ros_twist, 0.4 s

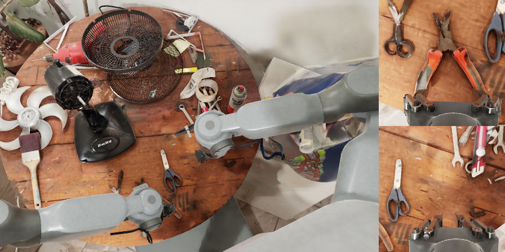R 347 -143 99, 1 0 -100, 1 -100 0, 26. L 250 89 16, 0 0 -100, 0 -100 0, 88. Camera 135 22 1075, 34 -15 -93, -41 -91 0

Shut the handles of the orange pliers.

right_twist: {linear: {x: 0.000, y: 0.000, z: 0.000}, angular: {x: 0.00, y: 0.00, z: 0.00}}
right_gripper: {position: 0.025}
left_twist: {linear: {x: 0.099, y: 0.008, z: 0.041}, angular: {x: 0.00, y: 0.00, z: 0.09}}
left_gripper: {position: 0.089}
